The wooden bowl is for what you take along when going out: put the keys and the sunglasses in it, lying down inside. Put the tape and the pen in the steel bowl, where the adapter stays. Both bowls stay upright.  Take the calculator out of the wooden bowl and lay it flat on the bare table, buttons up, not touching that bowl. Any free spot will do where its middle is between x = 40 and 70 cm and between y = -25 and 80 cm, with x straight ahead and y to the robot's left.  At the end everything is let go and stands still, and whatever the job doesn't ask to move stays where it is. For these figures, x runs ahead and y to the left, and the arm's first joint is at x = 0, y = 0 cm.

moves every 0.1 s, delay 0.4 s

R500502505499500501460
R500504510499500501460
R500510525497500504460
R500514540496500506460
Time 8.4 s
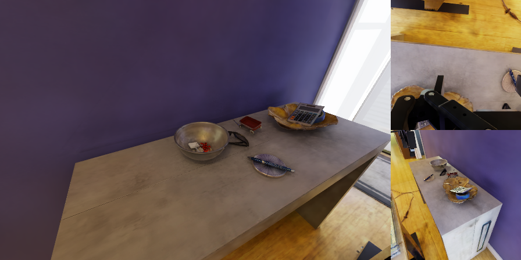C533 R646514350487597480419478446087e706422259

R500522559493500509462
R499528572491500511472
R498534581489499512482
R497538586489499512492
R497542589488499512500
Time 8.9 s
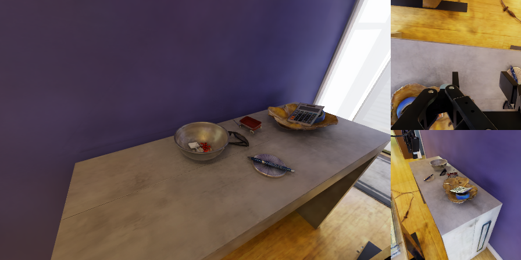C533 R647516356484596478419474447049e704419266

R497544591488498512500
R498546589488498511500
R499546587488497511500
R499548584490497510500
R501549582491497509500
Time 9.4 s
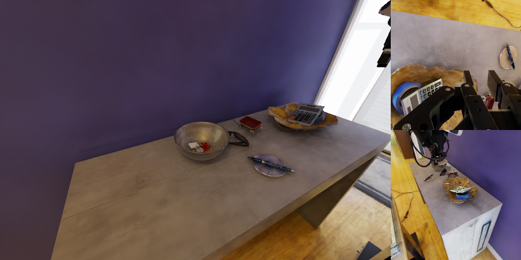C533 R647527381466588468425454452026e689413298

R501548573492497509500
R500545566493497509500
R499538554494497508500
R498532544495497508500
R497521532496498506500
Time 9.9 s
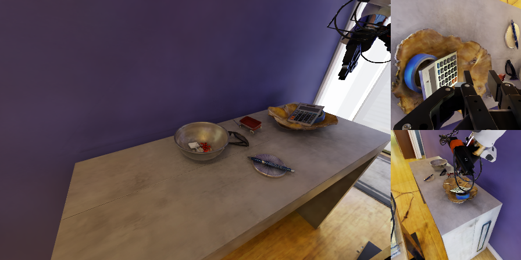C533 R647544410456579458432440458026e670426336

R497513523497498506500
R497504515498499505500
R497498510499499504500
R497495506499499503500
R497494504499500503500
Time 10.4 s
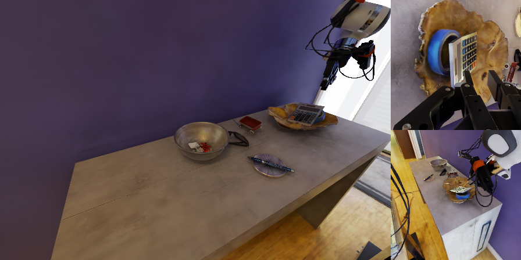C533 R648559426452574453436433461026e668445356

R497494502499500503500
R498495502499500503500
R499497501
R499498501
hold
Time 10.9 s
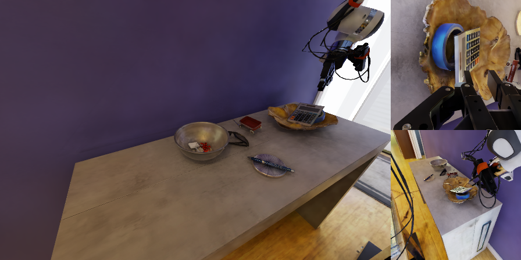C533 R648560428451573452438432461026e668450359

hold
hold
hold
hold
hold
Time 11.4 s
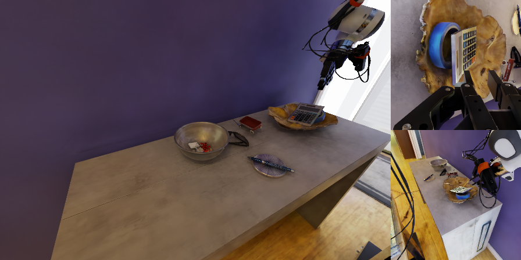C533 R647559429449571451439430462026e669450360

hold
R501507498499500501500
R502513496498500503500
R504526491496501506500
R505537488494501508500
R505537489494501508500
R501536487494501507500
R496531488496500506500
R493522490497500504500
R489515491
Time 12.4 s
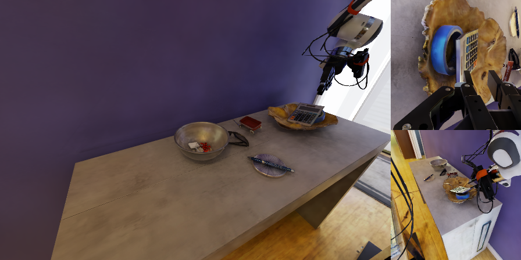C533 R648566426445566449443426465026e671454362

R488510492
R488507492
R490507492
R492508492
R494508492
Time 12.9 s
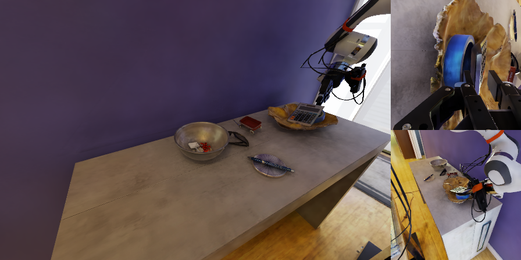C533 R646576421441559445448420469026e672461366

R494509493502501498500
R494509493502501498500
R494509492502501498500
R495508493502501497500
R497507495503501497500
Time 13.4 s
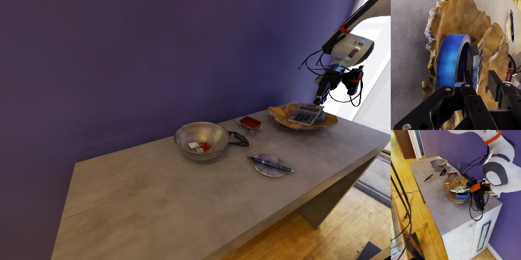C533 R643577419440557444450419470026e671462366

R499506496503501497500
R499504497503502497500
R500503497502502498500
R500503497502501498500
R501502497502501498500
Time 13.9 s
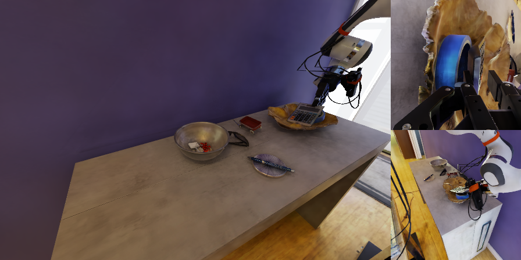C533 R641579417440557444450419470026e671462366

R501501497
R501501497
R502500498
R502500499
hold
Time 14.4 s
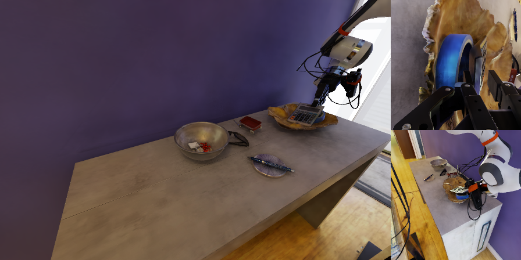C533 R641580417440559445449420469026e670461365

hold
hold
hold
hold
hold
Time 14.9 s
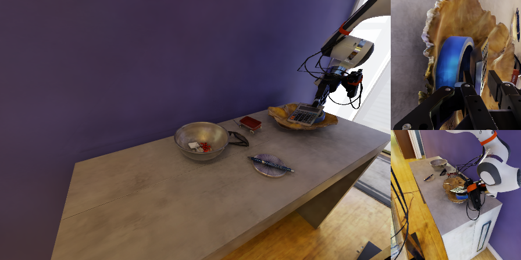C533 R641580416441560446448420469026e670459365

hold
R501499501500500500474
R501499501500500500474
R500499500500500500477
R498499500499499500488
R497500499499499500489
R497500499499499500489
R497500499499499500490
R497500499
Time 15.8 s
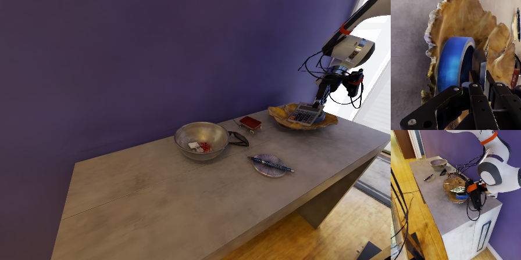C533 R642580417441560447448421469011e670459365

R498501499
R499502499
R500502499
R500503500
R500503500
R500503500
R501503500
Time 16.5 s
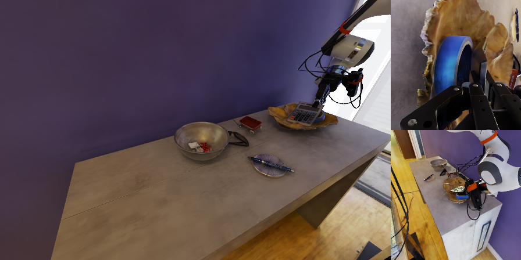C533 R641579417441560446448420469010e670459364

R501503500
R501503500
R501503500
R501503500
R501503500
R501503500
R501502500
R501502500
R501502500
R501502500
R501496500
R501489500
R501472500
R501455500
R492445493
R481437485
R460444465501500504490
R444454448501500505490
R432467436501500505490
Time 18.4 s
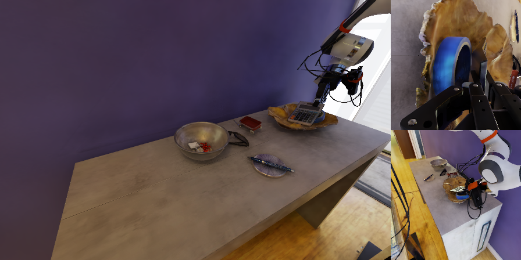C533 R641577417442560445447421469010e669458364

R427478432502501505490
R426483432503502505490
R429485433503503505490
R431485435503504505490
R433484437503504504490
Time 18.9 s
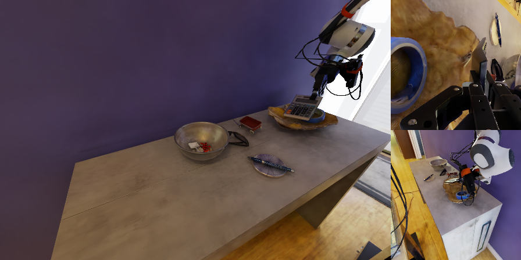C533 R625566406444559442449420468010e665447356

R434484438503504504490
R435484440503504504490
R435485440503503504490
R436486442503503504490
R436487443503503504490
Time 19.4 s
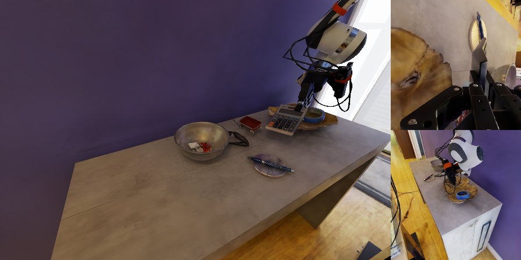C533 R596568382443558441452419467010e656439346

R436487444503503504490
R437488445503503503490
R437489446502503503490
R436491447502503503490
R435494449502503503490
